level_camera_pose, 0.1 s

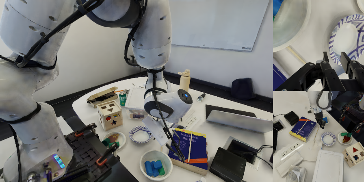R 82 549 552, -28 90 33, -58 -43 69, 29. Camera 650, -1 44 90, 100 2 0
R520637388472590533442457569029

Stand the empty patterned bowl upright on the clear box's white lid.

R521639391468588535442453566028
